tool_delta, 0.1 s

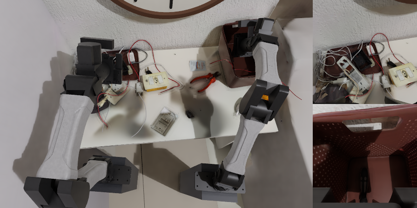R 390 781 577, -9 78 62, 99 2 11, 31. L -169 630 373, 5 67 74, 100 2 -9, 74. Camera 855, 1 93 38, 100 -1 0

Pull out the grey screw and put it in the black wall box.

R530502442499509499493 L500500500500500500500
